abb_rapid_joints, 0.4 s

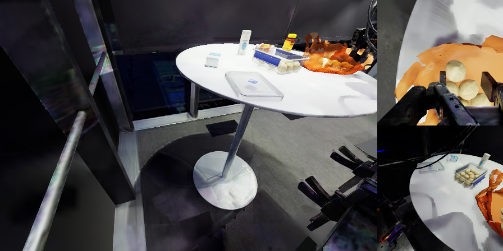R joints -34 31 -13 -93 8 120 -16, 479 -472 79, -2 3 -100, 53 85 1, 50. Camera 300 522 226, 63 -44 -64, -54 -84 4
MoveAbsJ [-34.1,31.3,-12.5,-93.4,7.9,119.8,-16.0], vmax, fine, tool0;
g_MoveTo 49.6;

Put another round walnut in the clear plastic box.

MoveAbsJ [-34.5,34.0,-11.9,-95.3,8.2,125.9,-17.6], vmax, fine, tool0;
